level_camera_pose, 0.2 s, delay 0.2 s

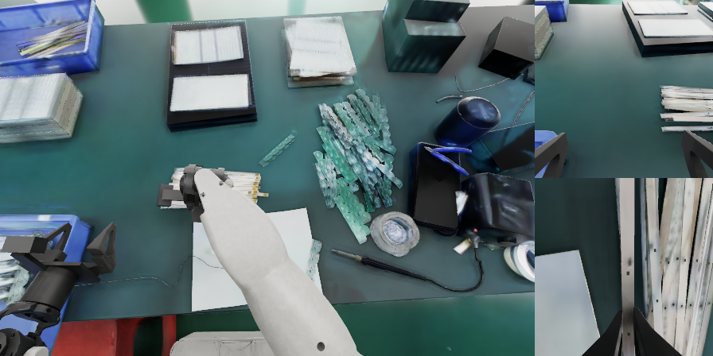R -133 576 200, -17 97 20, 3 -20 98, 8. L -347 490 117, 3 35 94, 100 -3 -2, 89. Camera 624, 0 91 42, 100 0 0
R467644300483597520503480598008 L413622279503535594600497498089

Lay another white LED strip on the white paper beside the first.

R472637290484596522510480597004 L413623279
